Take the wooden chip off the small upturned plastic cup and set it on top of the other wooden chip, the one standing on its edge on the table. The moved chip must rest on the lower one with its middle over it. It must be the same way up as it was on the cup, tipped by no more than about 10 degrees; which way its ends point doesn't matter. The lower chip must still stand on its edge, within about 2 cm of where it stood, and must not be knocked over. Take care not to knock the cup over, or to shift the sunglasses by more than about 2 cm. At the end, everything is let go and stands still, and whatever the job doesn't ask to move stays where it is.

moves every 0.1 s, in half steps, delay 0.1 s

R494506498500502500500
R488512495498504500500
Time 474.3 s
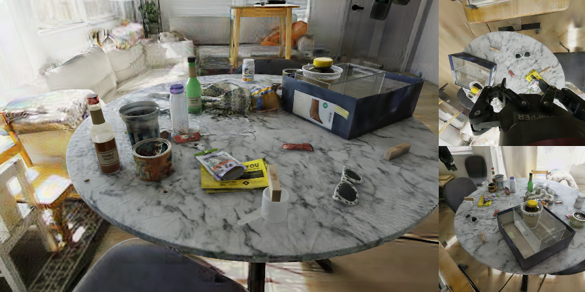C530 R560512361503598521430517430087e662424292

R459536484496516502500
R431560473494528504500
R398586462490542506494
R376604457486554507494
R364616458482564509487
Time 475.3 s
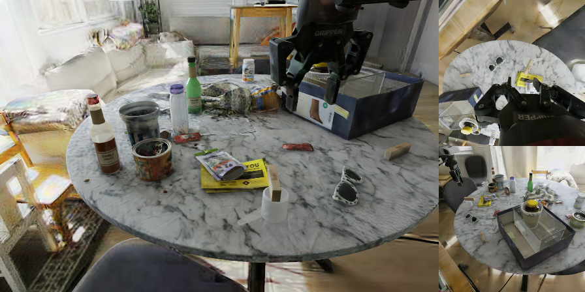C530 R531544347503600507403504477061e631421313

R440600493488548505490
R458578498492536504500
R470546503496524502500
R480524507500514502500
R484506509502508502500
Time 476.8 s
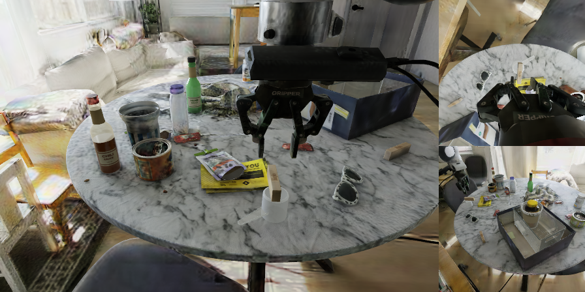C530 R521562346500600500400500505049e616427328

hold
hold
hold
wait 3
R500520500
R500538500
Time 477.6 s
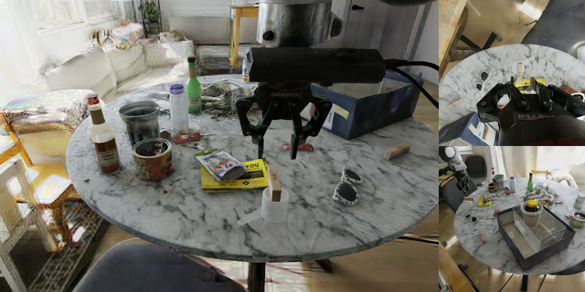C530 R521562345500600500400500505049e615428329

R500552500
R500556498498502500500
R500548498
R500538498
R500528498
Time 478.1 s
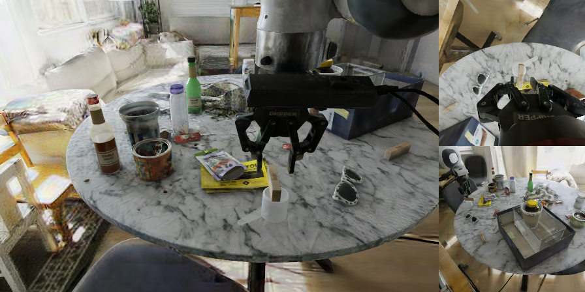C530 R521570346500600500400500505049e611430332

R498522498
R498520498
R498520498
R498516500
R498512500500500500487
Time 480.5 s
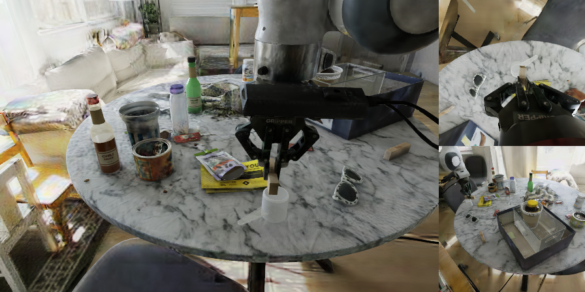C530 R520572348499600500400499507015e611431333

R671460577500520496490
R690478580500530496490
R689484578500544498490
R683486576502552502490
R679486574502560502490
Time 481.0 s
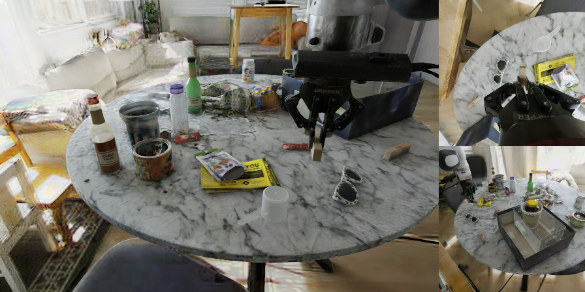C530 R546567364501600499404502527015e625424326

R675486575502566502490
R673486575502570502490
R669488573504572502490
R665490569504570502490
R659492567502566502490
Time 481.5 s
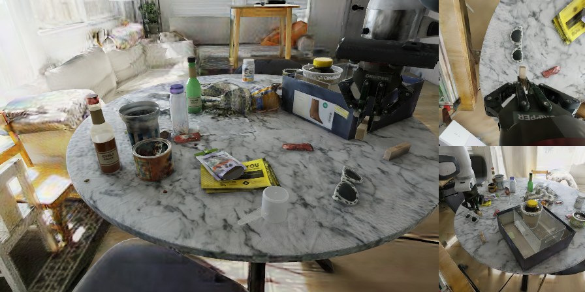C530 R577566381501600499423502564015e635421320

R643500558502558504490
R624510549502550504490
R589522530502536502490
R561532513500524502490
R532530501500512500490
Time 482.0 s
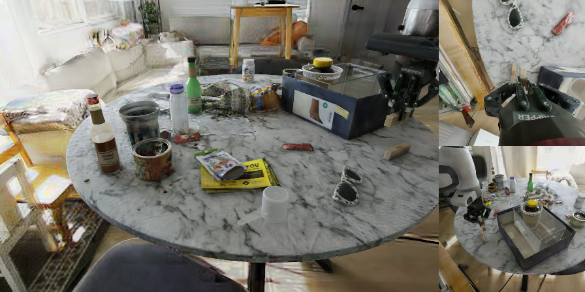C530 R600568394500600500448500586015e639420320

R518526495500506500490
R512518493
R512510493
R512504493
R512502493
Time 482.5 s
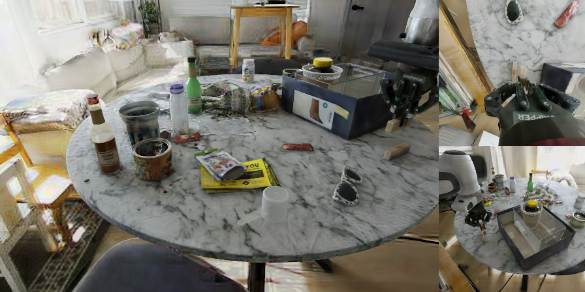C530 R602571394499600499451500587015e638421324

R512502493
R512502493
R512502493
R508500496
R504498496
R500496498
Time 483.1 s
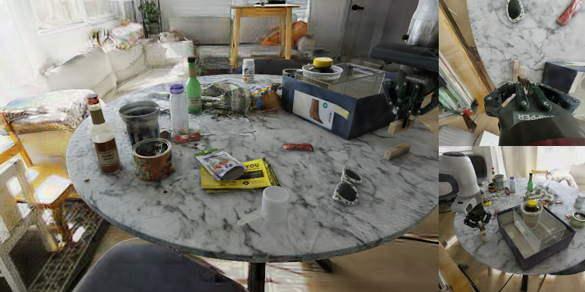C530 R603572393500600499452500588015e638421324

R500494498
R500494500
R500496500
hold
hold
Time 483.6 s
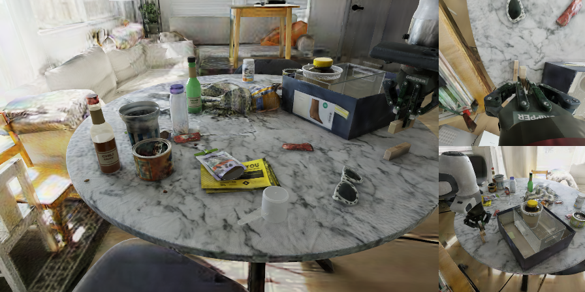C530 R603572393500600500452500588015e638421323

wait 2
R501512488500502500490
R503524480500504500490
R501528478
R499532484
R498532492
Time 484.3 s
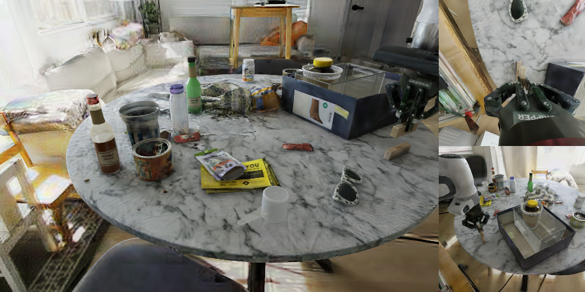C530 R604573391500600500453500588015e638421323

R496532498
R496528500
R496530502
R496530504
R496528504
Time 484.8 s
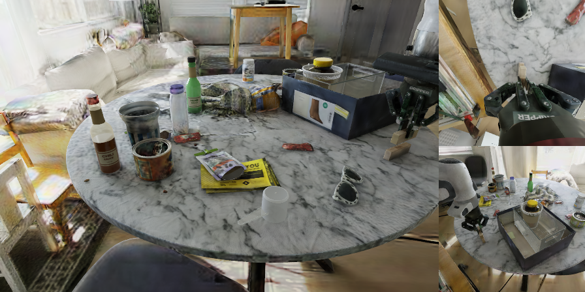C530 R604577389500600501453499588015e637421326

R496526504
R496524504
R496520504
R494518506
R494514506
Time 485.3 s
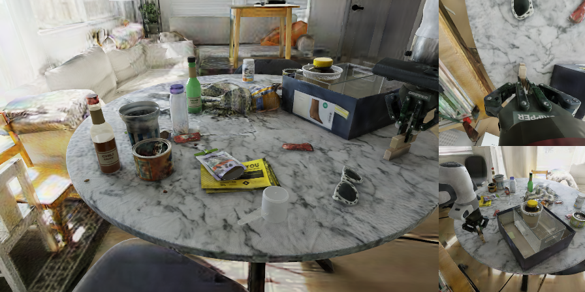C530 R604579389500600501453500588015e636422329

R494512506
R494512506
R494512506
R496510506
R496508506
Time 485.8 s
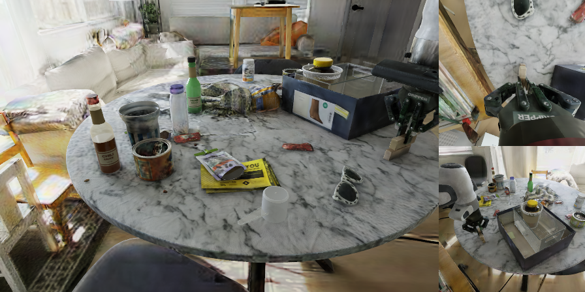C530 R604580389500600501453499588015e636422330

R496504508
R498502506
hold
hold
hold
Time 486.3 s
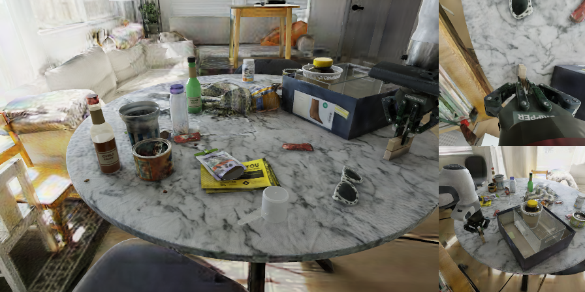C530 R603581390500600500453500588015e635423332

hold
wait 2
R502498498500500500515
R500498498500500500515
R500496498500500500523
R500496498500500500515
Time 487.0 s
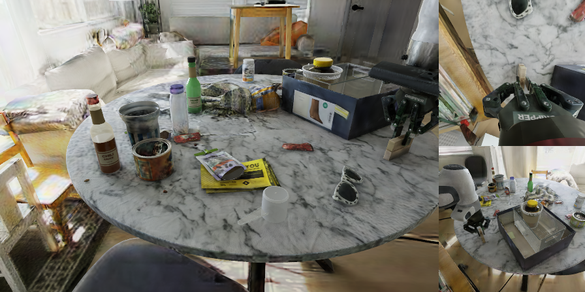C530 R603581390500600500453500588026e635423332

R500482498500500500509
R500468498
R500436498498500500508
R502408494498500500506
R500382492498500500523
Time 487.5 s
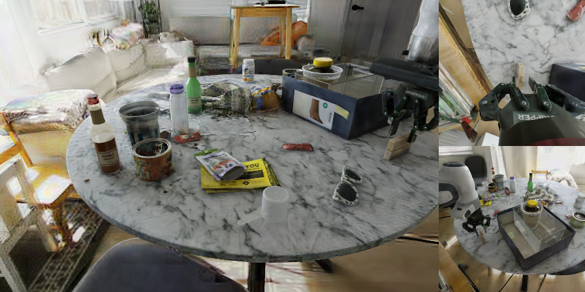C530 R604578391500600500454500589044e637422328

R498366490500498500518
R497378488498496502533
R497396484498496504524
R497428484496496504521
R495454484496496504512
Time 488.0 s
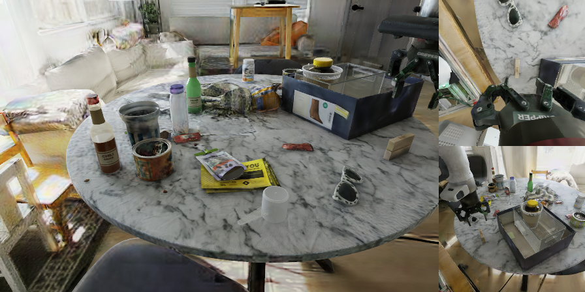C530 R604558392501600502455499589080e644420308

R493476484494496504500
R491488484494496504500
R491494484494496504500
R491496486494496504500
R491496486494496504500
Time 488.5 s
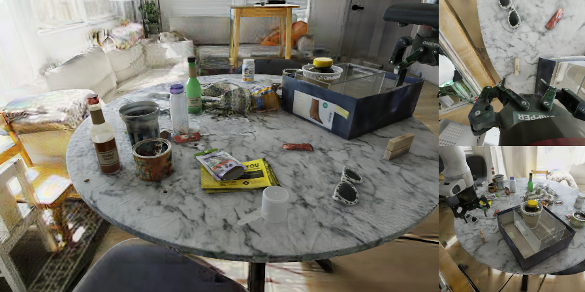C530 R605554392501600502455499589088e646420303

R491496486494496504500
R491496488496496502500
R494496492
R496496496
hold
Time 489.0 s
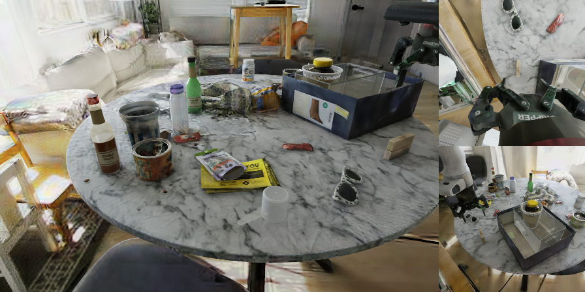C530 R604553390500600500454500589088e647420302

hold
hold
hold
hold
hold
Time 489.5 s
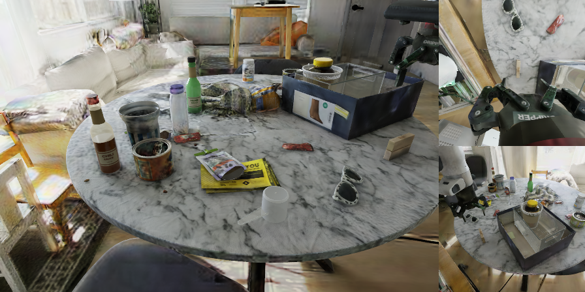C530 R603553390500600500453500588088e647420302

hold
hold
hold
hold
hold
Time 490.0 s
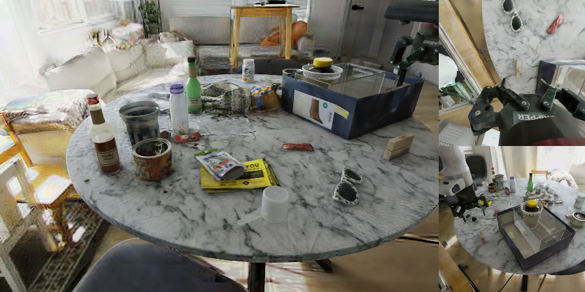C530 R603553390500600500453500588088e647420302

hold
hold
hold
hold
hold
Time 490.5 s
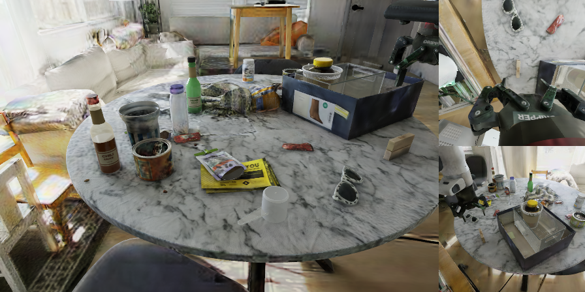C530 R603553390500600500453500588088e647420302

done
